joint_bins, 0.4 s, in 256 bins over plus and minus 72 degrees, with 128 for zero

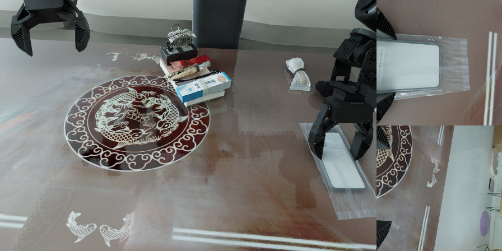R joints 9 -10 -17 -115 9 44 41, 472 -337 191, 78 23 -58, 28 -96 0, 94. L joints -36 36 -58 -63 80 30 29, 524 293 5, 47 4 -88, 9 -100 0, 75. Camera 893 -14 493, -66 -7 -75, -11 99 1

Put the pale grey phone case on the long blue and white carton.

128 128 128 128 128 128 128 255 131 141 134 99 142 137 148 185
